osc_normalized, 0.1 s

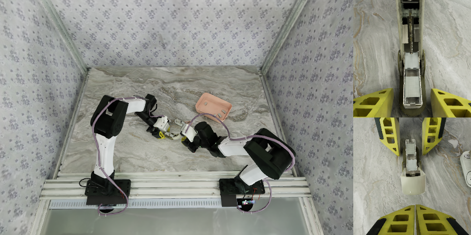R 225 -45 40, 38 66 -65, 87 -49 0, 0. L 274 50 13, -36 -64 -67, -87 49 0, 37. Camera -172 -6 948, 50 0 -86, -1 -100 0

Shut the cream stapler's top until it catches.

[0.004, 0.002, 0.002, 0.000, 0.000, 0.000, 1.00, 0.000, 0.000, 0.000, -0.003, -0.001, 0.003, 0.42]
